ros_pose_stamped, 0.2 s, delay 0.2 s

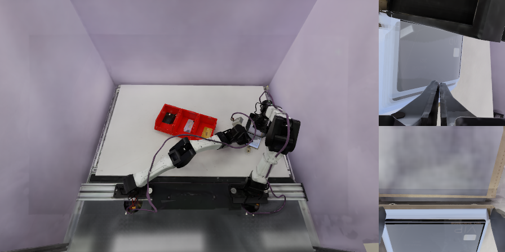R 349 -407 25, 14 -8 -99, -41 -91 2, 88. L 295 -367 31, 39 -81 -44, -17 -53 83, 0. Camera -169 13 969, 52 0 -86, 0 -100 0
right_pose: {position: {x: 0.3491, y: -0.4066, z: 0.0250}, orientation: {x: 0.974, y: -0.210, z: 0.079, w: 0.025}}
right_gripper: {position: 0.0880}
left_pose: {position: {x: 0.2953, y: -0.3667, z: 0.0308}, orientation: {x: 0.849, y: 0.024, z: 0.215, w: 0.482}}
left_gripper: {position: 0.0000}

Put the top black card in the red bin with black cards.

right_pose: {position: {x: 0.3429, y: -0.4096, z: 0.0307}, orientation: {x: 0.970, y: -0.227, z: 0.080, w: 0.024}}
left_pose: {position: {x: 0.2924, y: -0.3566, z: 0.0021}, orientation: {x: 0.868, y: 0.027, z: 0.206, w: 0.451}}
